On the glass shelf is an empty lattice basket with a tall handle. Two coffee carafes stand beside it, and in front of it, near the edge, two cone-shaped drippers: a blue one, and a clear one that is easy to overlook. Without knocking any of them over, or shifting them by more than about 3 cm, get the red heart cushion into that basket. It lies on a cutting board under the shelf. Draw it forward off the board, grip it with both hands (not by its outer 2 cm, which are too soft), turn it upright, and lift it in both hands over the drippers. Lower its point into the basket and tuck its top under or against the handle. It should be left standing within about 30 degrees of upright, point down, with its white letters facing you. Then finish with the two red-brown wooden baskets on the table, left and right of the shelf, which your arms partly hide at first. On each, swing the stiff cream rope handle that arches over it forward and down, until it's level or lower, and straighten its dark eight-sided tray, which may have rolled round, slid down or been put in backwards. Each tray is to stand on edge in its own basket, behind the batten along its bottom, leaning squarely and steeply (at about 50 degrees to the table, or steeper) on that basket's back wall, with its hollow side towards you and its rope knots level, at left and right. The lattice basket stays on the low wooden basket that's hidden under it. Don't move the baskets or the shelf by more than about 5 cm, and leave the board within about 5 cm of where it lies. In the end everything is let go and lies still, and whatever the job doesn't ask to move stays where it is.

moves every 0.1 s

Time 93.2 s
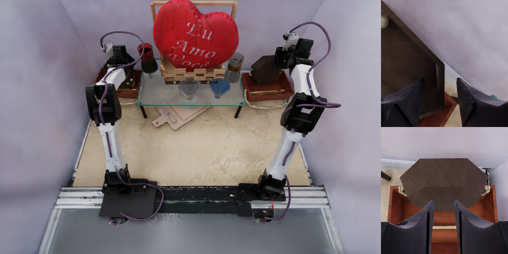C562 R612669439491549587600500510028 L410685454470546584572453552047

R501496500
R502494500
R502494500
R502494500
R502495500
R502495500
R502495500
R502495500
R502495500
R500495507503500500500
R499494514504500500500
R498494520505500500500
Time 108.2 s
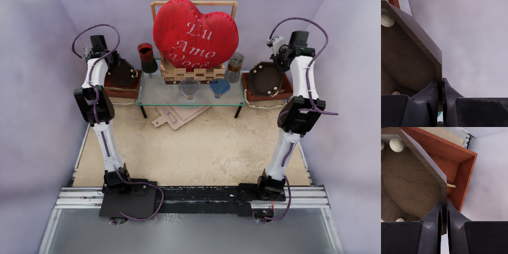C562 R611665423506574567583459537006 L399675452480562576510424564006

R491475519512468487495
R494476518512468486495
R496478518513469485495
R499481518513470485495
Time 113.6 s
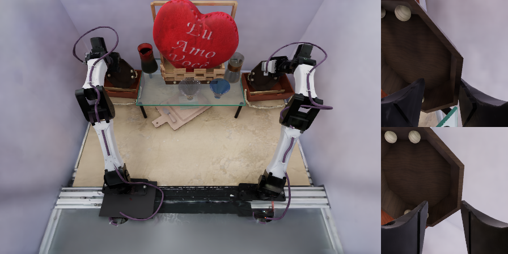C562 R609675438456559568495423564046 L398680448482569570505430571047

R511472467502506509500 L506456461507507509500
R504474475506507512500 L504459465510511513500
R498480482507507514500 L502464470513513515500
R496489482505508516500 L501468470513513516500
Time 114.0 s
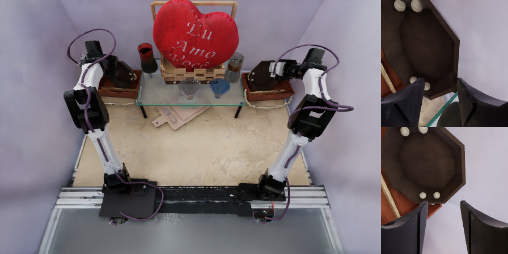C562 R613670427458556572508424564046 L399674436482565574515428567047

R497486492506505512500 L500471479511510513500
R499483496507505511500 L501471485510510513500
R501483495506504510500 L503472488510509512500
R499488492505504510500 L503472485510509511500
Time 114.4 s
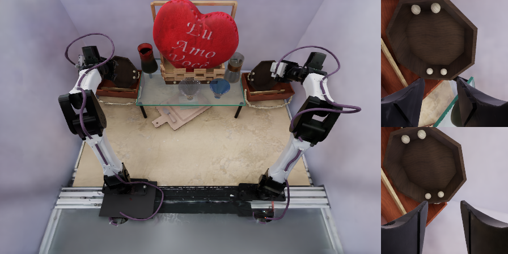C562 R612668423458550576519423561046 L399674430483562576526428564047

R499488493504503509500 L501468486511508510500
R498488495505502507500 L500464490512507510500
R498489496504502507500 L500465492512506509500
R498491496504502507500 L502469491511506509500
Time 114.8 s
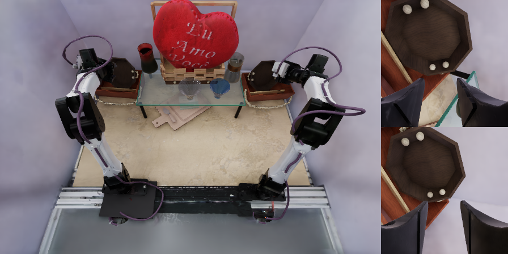C562 R612666421459547578525423559046 L398672427484559579531427561047

R498492495503502507500 L502471491510506508500
R499492496504501506500 L502472491509505508500
R499492498503500505500 L501472494509504507500
R499493500503499503500 L502473496509503506500
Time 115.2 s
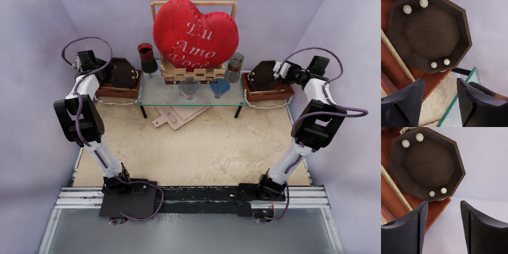C562 R613666419459545580530424558046 L398671425485557581535427558047

R498494502503499503500 L502474498508503505500
R498495502503499502500 L502476498507503505500
R498495502503498502500 L502476498507503505500
R497496501502498502500 L501476498507502504500
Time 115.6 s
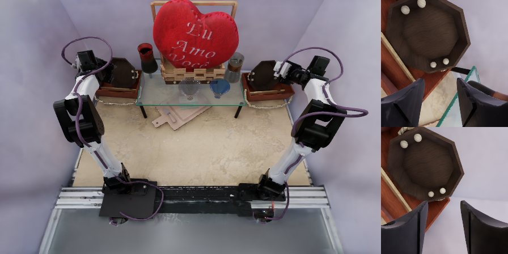C562 R613665419459544580530424557046 L399670425485555582538426556047

R498496501502498502500 L501478498507502504500
R499497500 L501483499505501503500
L500493500
L500503501
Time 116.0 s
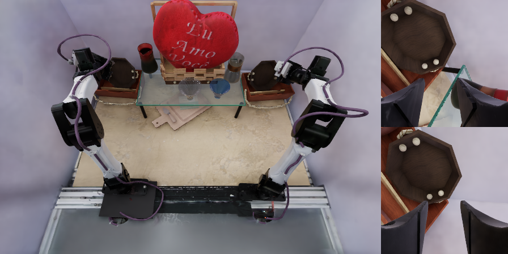C562 R612664419457542580531423556046 L399663424484549586541424551047

L500507500
L500508500
L500507500
L500507500
L500506500
L500506500
L500506500
L500506500
L500506500
L500506500
L500505500
L500505500
L501505500
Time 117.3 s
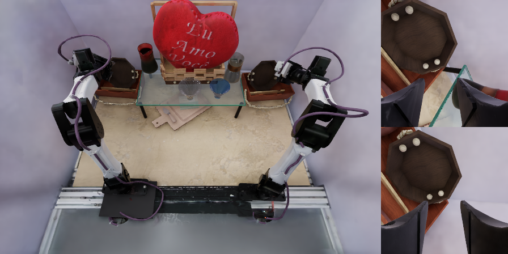C562 R612664419457541580531423556046 L399664425484549586541424551047

L501503500
hold
hold
hold
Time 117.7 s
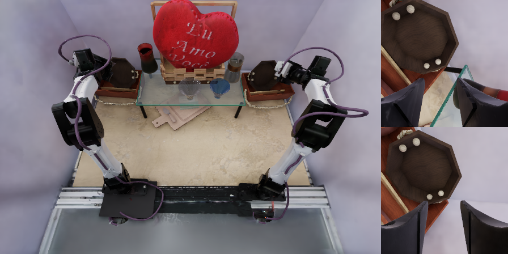C562 R612664419457541580531423556046 L399664424484550585541425552047

hold
hold
hold
hold
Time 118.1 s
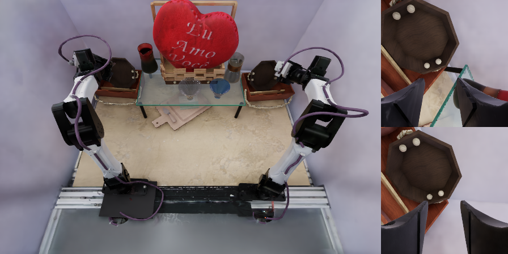C562 R612664419457541580531423556046 L399664424484550585541425552047

done
